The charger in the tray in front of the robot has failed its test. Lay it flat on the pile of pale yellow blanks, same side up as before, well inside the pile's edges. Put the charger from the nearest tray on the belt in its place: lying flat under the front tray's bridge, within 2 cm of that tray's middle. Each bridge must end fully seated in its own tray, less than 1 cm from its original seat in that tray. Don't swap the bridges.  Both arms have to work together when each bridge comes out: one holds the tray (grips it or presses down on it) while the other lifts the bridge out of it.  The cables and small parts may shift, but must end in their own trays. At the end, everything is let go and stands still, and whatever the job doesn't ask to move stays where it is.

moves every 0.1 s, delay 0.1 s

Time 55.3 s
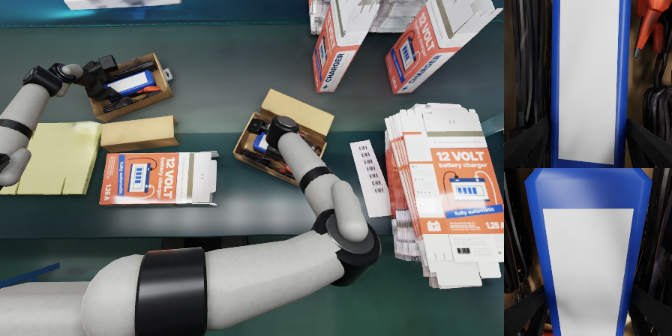C574 R518689321499600500543501590064e526588249 L376687381533590528538514409065e367607283

R502469500 L500483503
R504458502 L498476504
R505460502 L497474505
R503462500 L496461509503500501490
R499462499 L498449511504500500490
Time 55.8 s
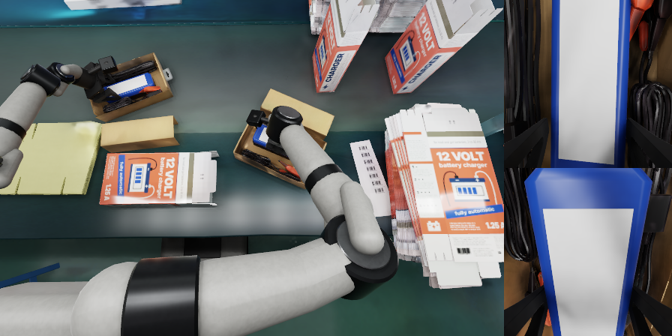C574 R518675322499600501543500590064e527581247 L377685378533592523539509408065e365605283

R497471500500499500490 L503441513505501501490
R498481502 L508442511505502501490
R499491499 L507458508504502500490
R498493498 L514472505503502500490
R498493499499500499490 L522481500502503501490
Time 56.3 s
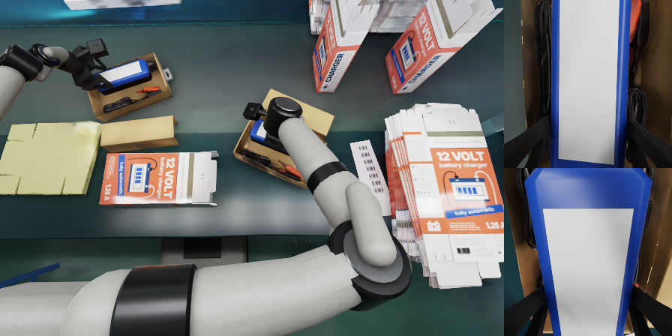C574 R516667323499600501541500591064e527576245 L379669379533591525537511408065e358599280

R496492500499499499490 L533482499502504500490
R495492502 L538480501504504500490
R493493502500498500490 L539480501504505500490
R494495501 L528482502504504500490
R494495501 L527482503504503500490
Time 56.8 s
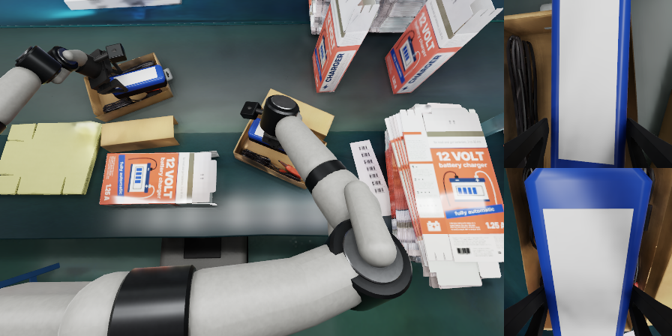C574 R515666323500600500540500591064e527575245 L394669375534592521531510406065e358599280

R493495502500498500490 L532483502504503500490
R491495503 L539484499503505500490
R494495502 L533482501503505499490
R494496501500498500490 L531482501503504499490
R494496501 L532483501503503500490
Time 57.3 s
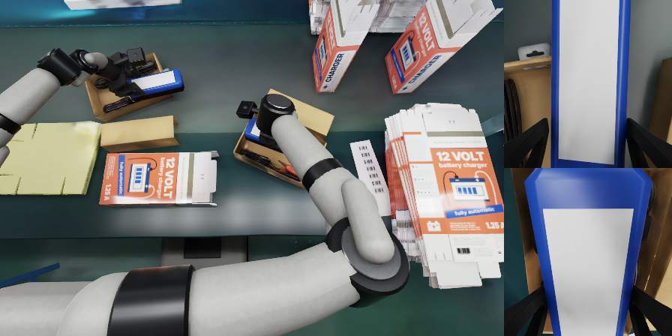C574 R512665323499600500538500592064e527576246 L408669372535592519526510404065e362600281

R492496502500498499490 L537485499504504500490
R493495502 L533483501504505499490
R493495502500498500490 L532482501504504499490
R494496502 L532485499503503500490
R493496502499498500490 L537486498503504501490
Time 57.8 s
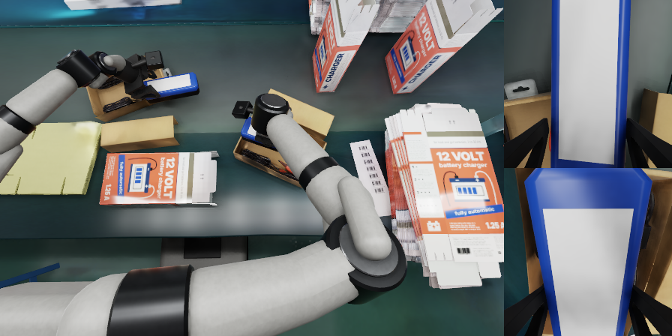C574 R510665324500600500536500593064e526576247 L421669368536592517522510403065e366601283

R494496501 L532483500504505500490
R494496502 L531484501504504500490
R495496502500499499490 L530487501504503500490
R493496502500498499490 L537490499503504500490
R495496501 L531488499503504500490
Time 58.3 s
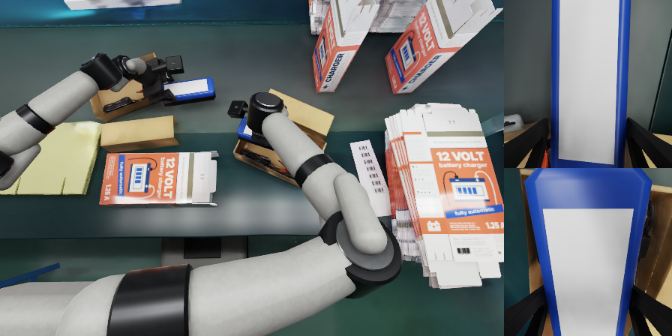C574 R507665325500600500534500594064e526577248 L436669365536592516517510402065e373602284

R494495501 L525494500502503500490
R495495501500499500490 L522501501502503500490
R493496502 L516515501
R492496502500498500490 L513523501503502499490
R490496503500497500490 L510528501
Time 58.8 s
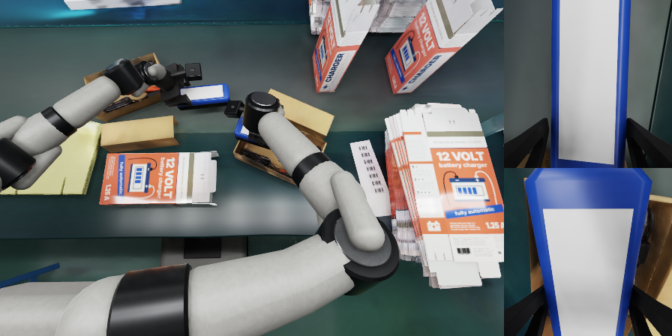C574 R505665325499600500532500595064e526577249 L447674363537592515512511401065e381604285

R494495502 L505514504
R495495502 L505506505
R495496501500499499490 L506500509503501499490
R493496502500498499490 L507502507503501499490
R492496501 L506503504
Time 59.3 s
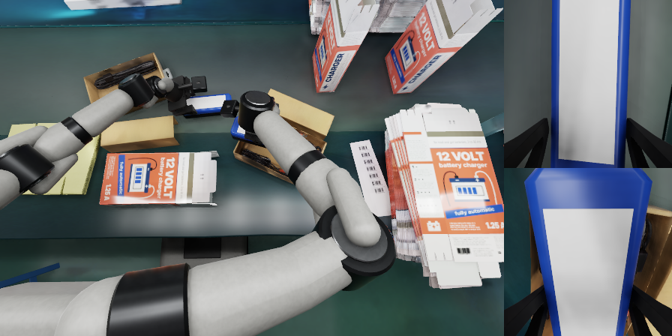C574 R502665326500600500530500595064e525578250 L447686363536592514512510401065e386609284

R493495502500498500490 L504500505
R494495502 L505498505
R494496501 L504497504502501499520
R493496502500498500490 L502497503502501499520
R493496502 L501496503501500500516
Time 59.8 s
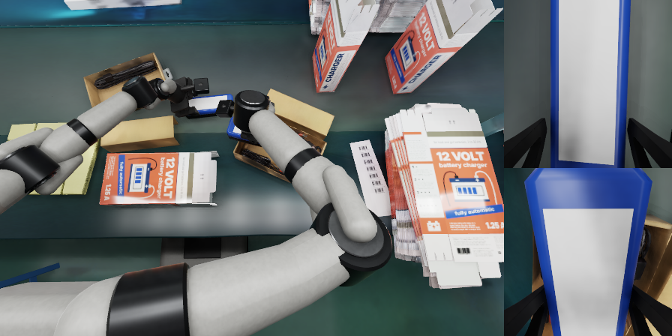C574 R499665327500600500528500596064e524578251 L448688363537591515511512401075e388610284

R493496502 L500495504
R493496501500498499490 L500485504
R494496501 L499475505
R494495501500498500490 L492466503
R494495502 L486462499
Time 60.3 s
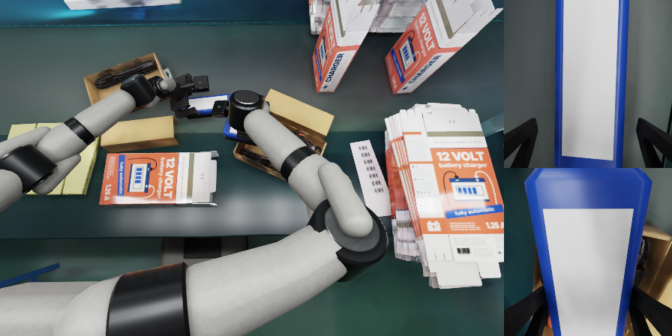C574 R497666327500600500525500597064e524579252 L449684363538591516512512401084e386609284

R496495502 L482468499
R495495502 L474474497
R496495502500499500490 L472476492
R496495502 L467476491
R497496501 L474483496
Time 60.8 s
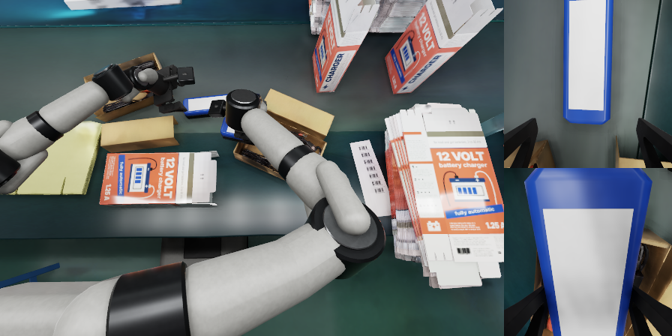C574 R495665328499600500524500597064e523579253 L440670360539591516512512401084e372604283

R496496502500499499490 L476483495
R496495502 L476479490
R496496501500499499490 L480481494
R495496502500498499490 L476486497
R492496502500497500490 L477488492
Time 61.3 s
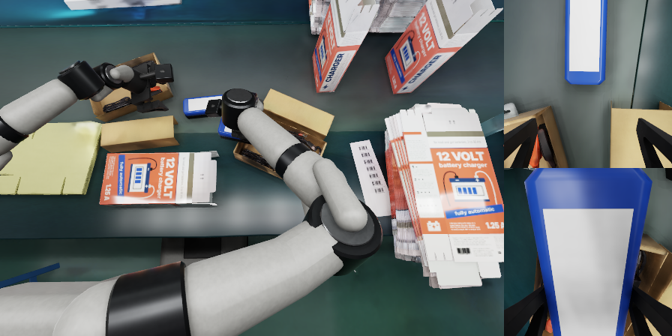C574 R493665328500600500522500598064e523580254 L429663357538591517512513402084e359599280

R478496506500495500490 L469493488499500502506
R469496509500492499490 L463500488499499503506
R460495511500490500490 L463503487499500503500e474495484
R474495508500494500490 L476501492
R478496508500495499490 L477505489498500501500
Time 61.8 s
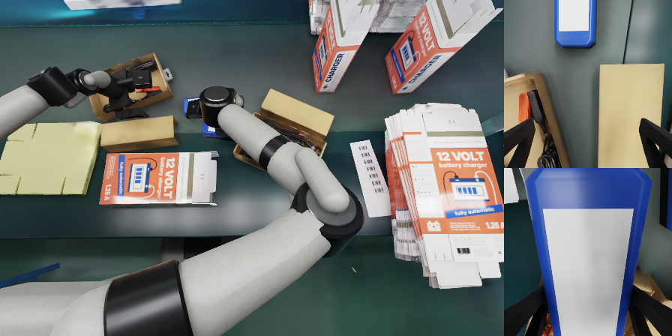C574 R479665331499600500510500600064e519582260 L415663351535592515512511401088e348596274

R476498509500494498490 L472503488499500502500
R465497511500491499490 L465504486498500503500
R474496507500494500490 L475504491
R477498506500495500490 L480505490
R481503507500495499490 L482504488499501501500
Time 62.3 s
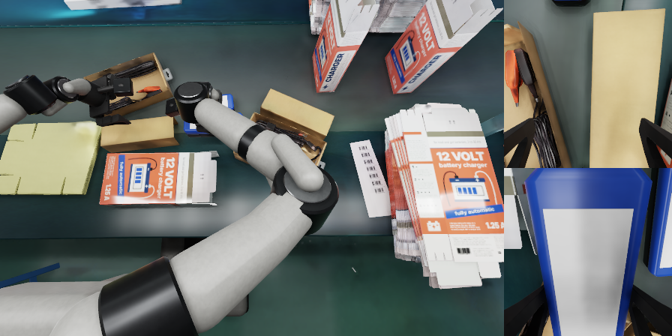C574 R467666335500600500500500600064e513585267 L401665347532594514513511401088e340594268

R477510507500494500490 L474505487
R476515505500494500490 L471505488498499502500
R486523503499496500490 L473506488
R495528500 L475508489498500502500
R499529499 L477513489
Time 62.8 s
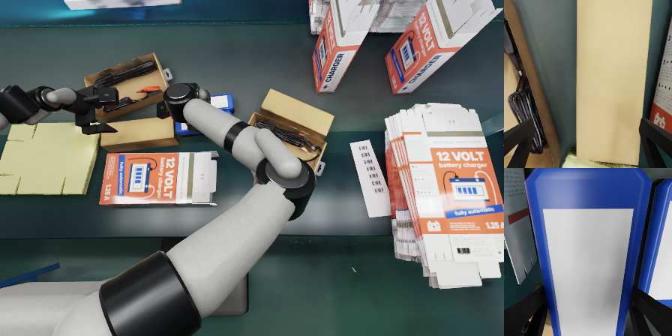C574 R459673338500600499492501600064e507591271 L390668341530595512513508401088e335592262

R499529499 L479516490
R498523500 L486512493
R499519500 L493505497
R499514501 L498500501
R499512501 L499499502
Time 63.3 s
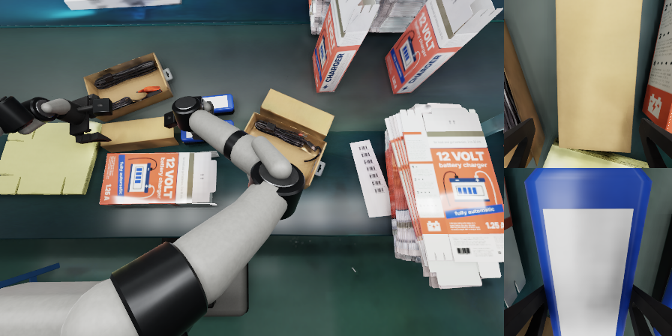C574 R459686337500600498492502600064e505598272 L383673337529595509513506401088e332592259

R499508502 L499499502501500501500
R499505502 L499500502
R499501502501500500521 L499501501
R499499502501500500521
R500499502501500499516 L498501501
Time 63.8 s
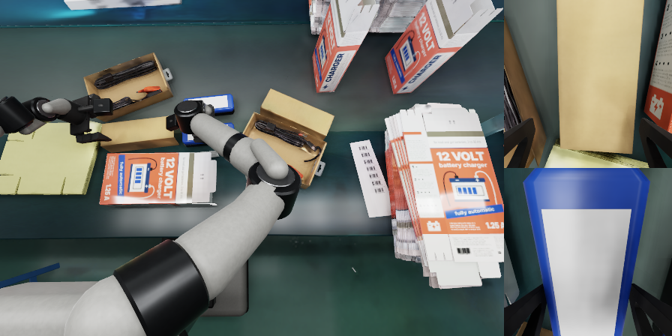C574 R459689337500600498492502600075e504600272 L384674337529595510512506401088e332592259

L498501501
R500491501 L498502501
R501483501
R502475511 L499501501
R503472519 L499501501
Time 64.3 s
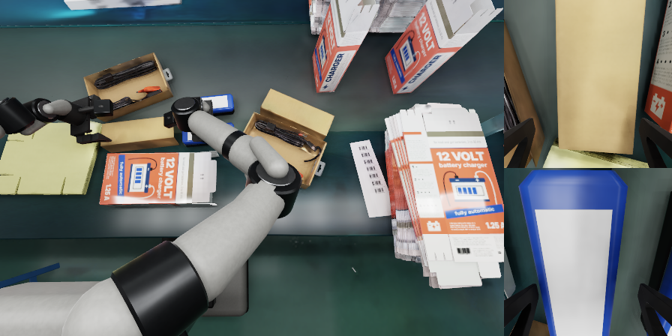C574 R458685339501600501491499600083e504599273 L383675337529595510513506401088e332592259

R502479516
R499484517
R498488519 L500500501
R499491524 L500501501
R498492528 L500501501
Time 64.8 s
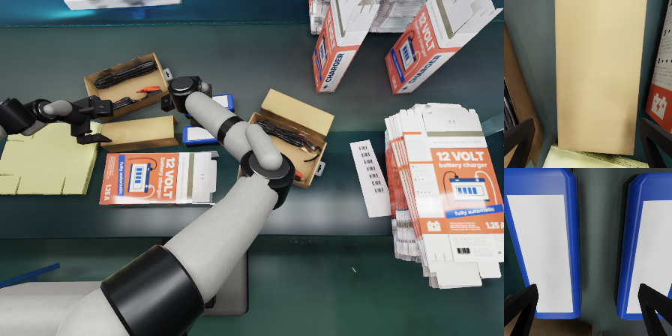C574 R459677349501600500492500600083e500595276 L383675337529595510513507401088e332593259

R497500526 L499501501
R497505523499499501500 L499502500
R496506519
R497507513
R497507509 L499501500
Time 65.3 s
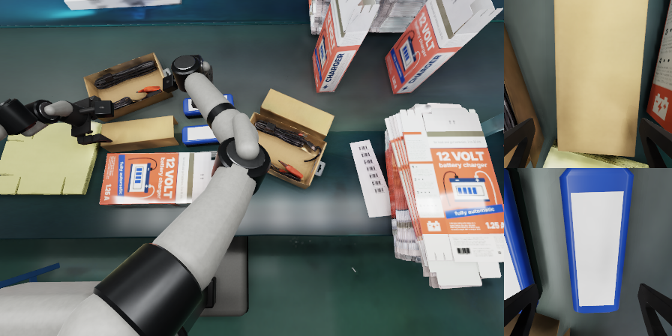C574 R459676363500600502492498600083e491597281 L383676337529595510513507401088e332593259

R497506507
R498504503
R498506499
R499507499
R500508500 L500501500
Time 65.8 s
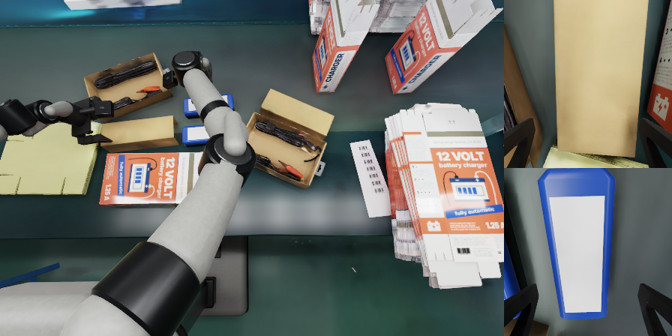C574 R458678366500600502492498600083e485598283 L383676337529595510512507401088e332593259

R500507500
R499507500
R499507500 L500501500
R500506500
R500504499
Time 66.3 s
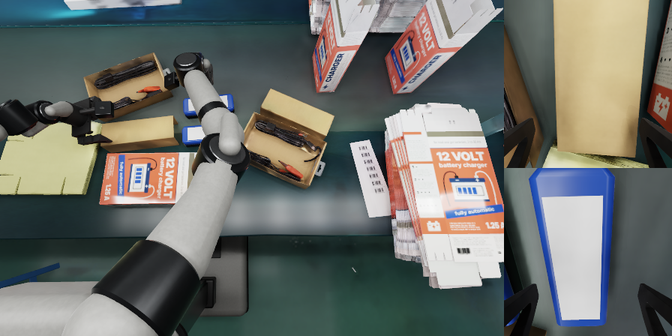C574 R458681367500600501492499600083e482599284 L382677337529595510512507401088e332593259

R499502498
R500502498
R500502498
R500501498
hold
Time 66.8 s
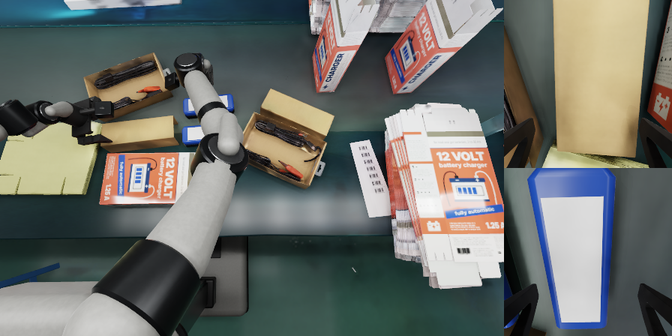C574 R458681367500600500492500600083e482600284 L382677337529595510513507401088e332593259

hold
R500507495500499500500 L500504495
R498513491500497500500 L501508490500501501500
R498517491 L501509490
R502516495 L501506495
R502513499 L500504500
R501513500 L501505500
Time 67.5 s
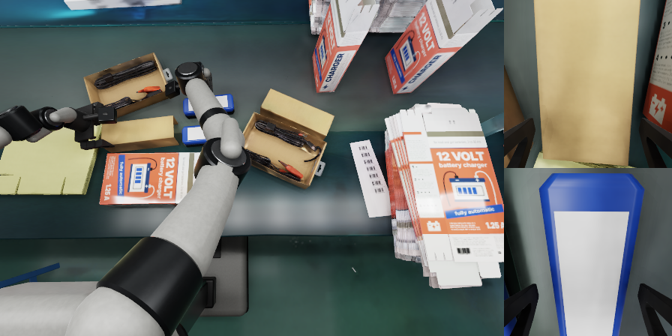C574 R457687364500600500489500599083e483602283 L382680335528596510512507401088e332594258

R498508501 L501504500
R497502501501500501468 L500505500
R498499502501500501468 L500506500
R500499501501500500481 L500506500
R500499500500500500489 L501506500
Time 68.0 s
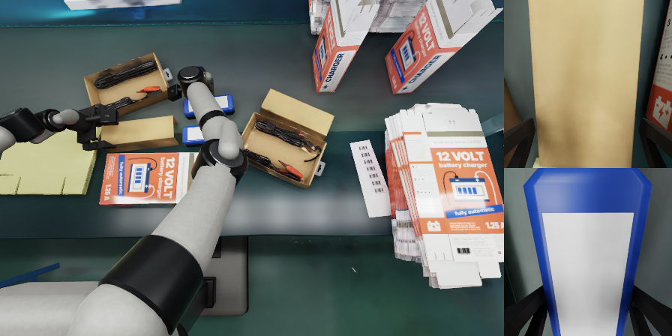C574 R457690364500600500489500599064e481604283 L383683334528596510512507401088e333596259

R500499501500500500488 L500505500
R500499501500500500488 L500505500
R500499501 L500503500
L501502500
L501501501
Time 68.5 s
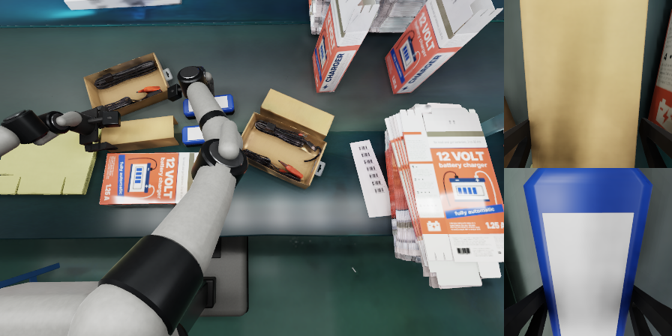C574 R457690364500600500489500599064e481604283 L383685334528596510512507401088e333597259

L500501501500500500481
L500501501500500500481
L500500500500500500489
L500500500500500500491
L500500500500500500491
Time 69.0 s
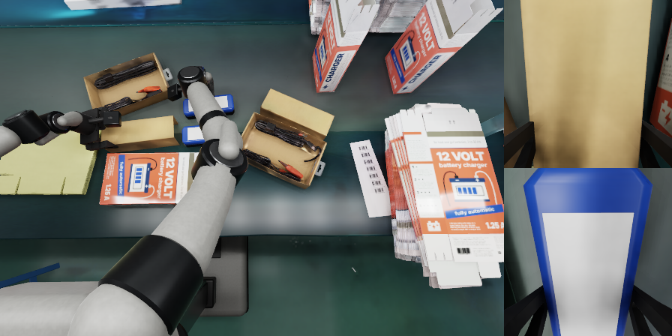C574 R457690364500600500489500599064e482604283 L383685335528596510511507401079e333597259

L500500500500500500491
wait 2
R499491500 L500495501
R499483501 L500490502
R501470503 L499485502
R505460506 L500480502
R507462506 L499480503
R508463504 L499480502
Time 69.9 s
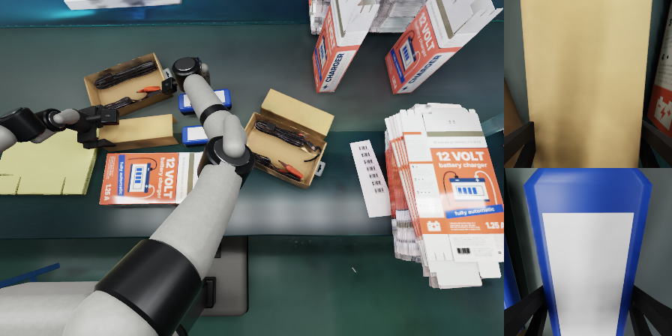C574 R456680365499600500488500599064e485599283 L383682335527596510511507401079e333595259

R509463500500502499490 L499480501
R510466500 L500480501
R518474496501504499490 L500477501
R524483489501506499490 L499474500
R530492484500508498490 L498467502
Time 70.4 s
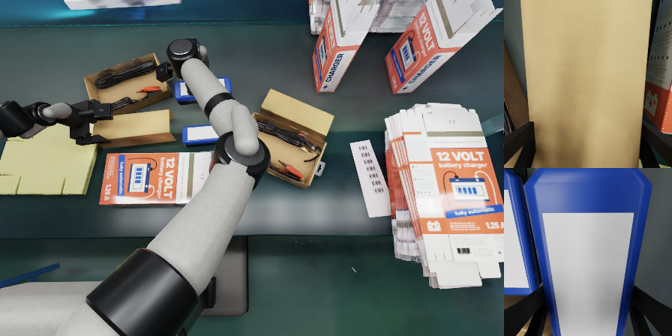C574 R458666363498600501490499600064e492592281 L383674335528596510511507401079e332591258

R532496485500508498490 L498463503
R530496486501507498490 L496469509500498500490
R528496486501507499490 L495477514500496500490
R532497483501508499490 L493488519500495500490
R536497481501510499490 L492494524500495500490
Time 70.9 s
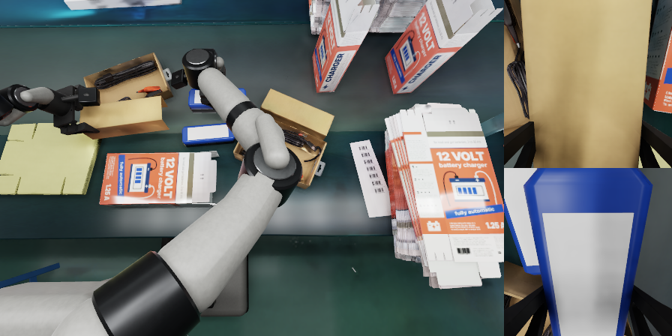C574 R470665354499600499501501600064e503589275 L381661339527596511514507401079e331585258

R538499478500510498490 L492496526500495500490
R526500486500507498490 L497496516
R524501486500506499490 L497496516500498500490
R526499482501507500490 L493496521500496500490
R536500477500509499490 L491495528501495500490
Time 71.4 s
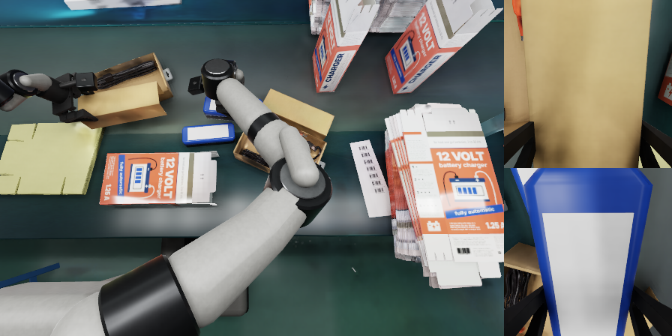C574 R482664346499600500512501599064e512585268 L377661348527596512521507403079e335588263

R531501485500508498490 L497495516
R527501485500507498490 L499496516500498500490
R525499481500507499490 L496495522501497500490
R533500476500509499490 L493494528501496500490
R530501484500508498490 L498494516
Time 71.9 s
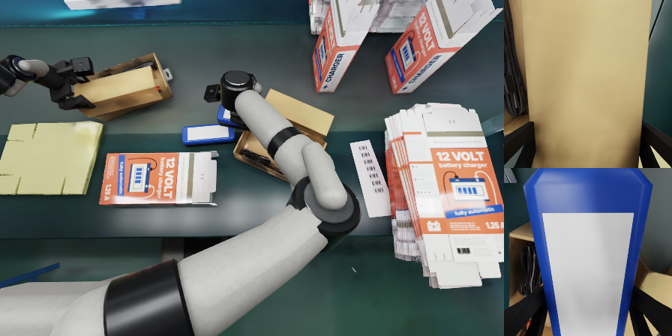C574 R494664338499600500523501597064e519582260 L373662359525596515529508404079e340591268

R527501483500507498490 L499495516501498500490
R526500481500507499490 L496495522501497500490
R535500475499509499490 L494495528501495499490
R529500483499508498490 L499494517
R523500485500506498490 L502497513500499499490
